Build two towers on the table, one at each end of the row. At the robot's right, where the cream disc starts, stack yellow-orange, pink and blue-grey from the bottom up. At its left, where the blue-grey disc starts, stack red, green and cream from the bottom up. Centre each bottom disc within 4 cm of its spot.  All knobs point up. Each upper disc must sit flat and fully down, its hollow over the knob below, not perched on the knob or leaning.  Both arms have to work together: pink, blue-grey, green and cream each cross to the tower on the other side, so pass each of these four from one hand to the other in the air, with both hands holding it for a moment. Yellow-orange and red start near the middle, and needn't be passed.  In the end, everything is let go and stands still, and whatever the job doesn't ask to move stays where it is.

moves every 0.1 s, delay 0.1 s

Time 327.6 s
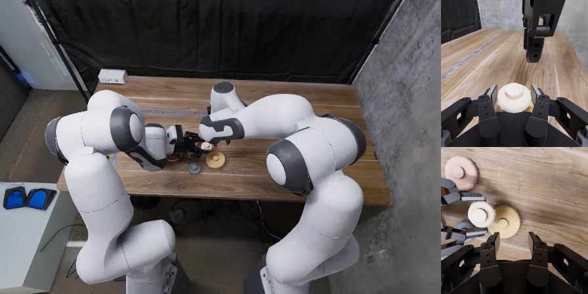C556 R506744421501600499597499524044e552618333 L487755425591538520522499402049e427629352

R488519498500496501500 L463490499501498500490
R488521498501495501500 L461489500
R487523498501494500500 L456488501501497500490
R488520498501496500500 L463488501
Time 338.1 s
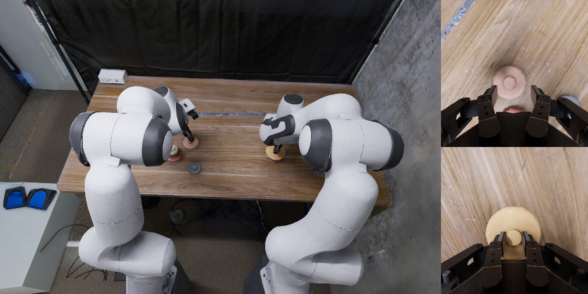C556 R574762426502600499532500595026e574622340 L470756440519598511557498418051e450622344

R518510499501489502490 L497530510489494517500
R512512500500490502490 L494528510490494516500
R508508501500492501490 L493524509492496513500
R505505502500494501490 L492523508494497510500
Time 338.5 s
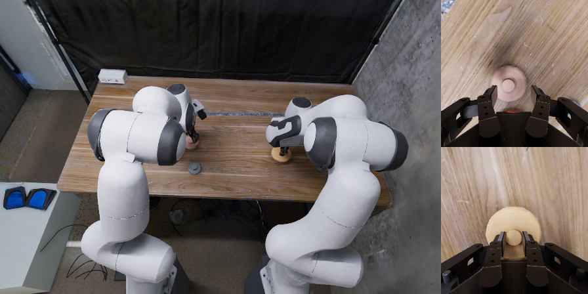C556 R579767425500600499523501597026e577623342 L472761441507600504560499420051e455626347

R503503503501496500490 L490522507495498507500
R503501503501497500490 L489522505496498506500
R503501502 L489522505496498506500
R503502502 L490521505497498505500
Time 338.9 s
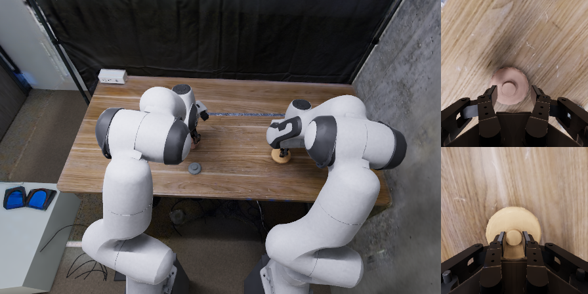C556 R579769425500600499522501598026e578625344 L472764441504600502561499421051e458628350

R503503502 L491521505497498505500
R503503502 L492519505497499505500
R503503502 L492516506498499505500
R503503502 L492514506498499505500
